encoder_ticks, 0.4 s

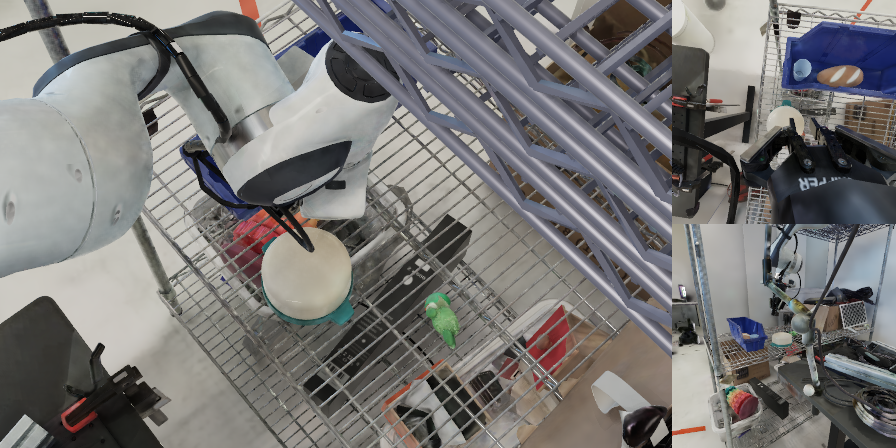R joints 14 32 -5 -100 23 130 74, 644 164 185, -4 25 -97, 98 19 0, 32. Camera 357 -274 1140, 28 35 -89, 79 -61 0
2211,2415,1993,905,2307,3527,2893,32

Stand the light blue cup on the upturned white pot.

2303,2457,1966,995,2212,3494,3042,32
